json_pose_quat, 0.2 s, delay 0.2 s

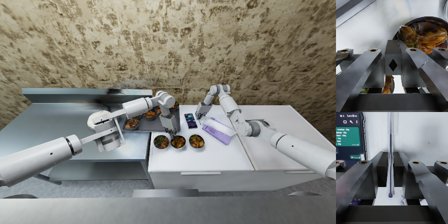R 759 -285 19, 17 3 -98, 13 -99 -1, 7. L 545 -48 60, -14 -22 -97, -52 -81 26, 0. Base. Camera 110 -2 783, 68 -1 -73, -1 -100 1
{"right": {"position": [0.759, -0.285, 0.019], "rotation": [0.010, -0.994, -0.065, -0.088], "gripper": 0.007}, "left": {"position": [0.545, -0.048, 0.060], "rotation": [0.127, 0.951, -0.281, -0.036], "gripper": 0.000}, "base": [0.000, 0.000, 0.000]}

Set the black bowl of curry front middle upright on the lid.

{"right": {"gripper": 0.000}, "left": {"position": [0.543, -0.052, 0.087], "rotation": [0.134, 0.940, -0.313, -0.022], "gripper": 0.012}}
